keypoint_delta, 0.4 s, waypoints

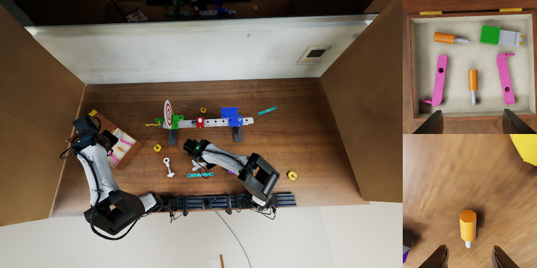R 57 855 179, 30 94 16, -45 -1 89, 30. L -438 713 215, -34 91 23, 57 0 82, 40. Camera 909, -1 94 35, 100 1 0

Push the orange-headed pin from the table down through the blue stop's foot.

R512542503500499503505500495 L500500500497500496502500503
